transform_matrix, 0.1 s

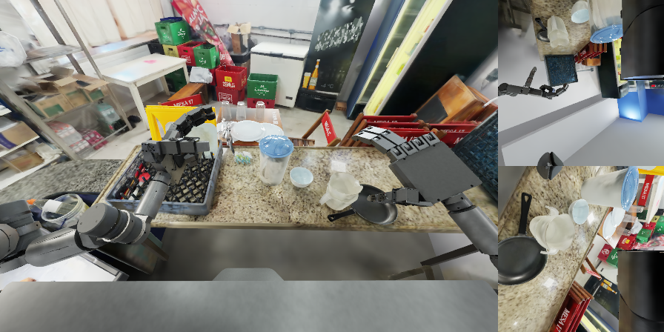R 380 -417 370, 48 -5 -88, -81 35 -46, 162, tips -100 4 163, -213 -171 119, -193 -198 119, -52 -80 42, -35 -101 42. L 430 117 469, -9 -99 11, 86 -13 -49, 168, tips -105 4 160, -204 186 113, -182 211 113, -47 84 40, -28 104 40. Base. Camera 35 1 789, 68 -1 -73, 0 -100 1
right matrix: -0.331 -0.815 0.476 0.380 -0.935 0.351 -0.050 -0.417 -0.126 -0.462 -0.878 0.370; gripper: 0.162; thumb: -0.100 0.004 0.163; index: -0.213 -0.171 0.119; middle: -0.193 -0.198 0.119; ring: -0.052 -0.080 0.042; little: -0.035 -0.101 0.042
left matrix: -0.503 0.860 -0.086 0.430 -0.050 -0.128 -0.990 0.117 -0.863 -0.494 0.107 0.469; gripper: 0.168; thumb: -0.105 0.004 0.160; index: -0.204 0.186 0.113; middle: -0.182 0.211 0.113; ring: -0.047 0.084 0.040; little: -0.028 0.104 0.040
base: 0.000 0.000 0.000

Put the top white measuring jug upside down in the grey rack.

right matrix: -0.332 -0.815 0.475 0.380 -0.935 0.351 -0.051 -0.417 -0.125 -0.461 -0.878 0.370; thumb: -0.101 0.004 0.163; index: -0.213 -0.171 0.120; ring: -0.052 -0.080 0.041
left matrix: -0.502 0.860 -0.085 0.430 -0.051 -0.128 -0.990 0.117 -0.863 -0.493 0.109 0.469; index: -0.203 0.186 0.113; middle: -0.181 0.211 0.114; little: -0.029 0.104 0.040
base: 0.010 -0.001 0.000
